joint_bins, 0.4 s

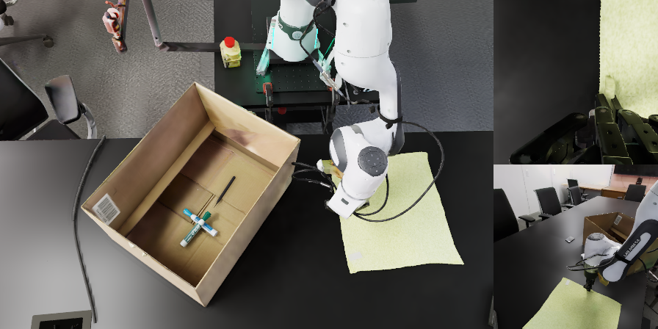R joints 10 45 1 -111 -1 157 9, 585 117 14, -1 -1 -100, -6 100 -1, 6. Camera 1000 -174 1149, -46 0 -89, 2 100 -1

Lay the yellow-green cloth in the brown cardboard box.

127 88 127 111 131 107 138 0
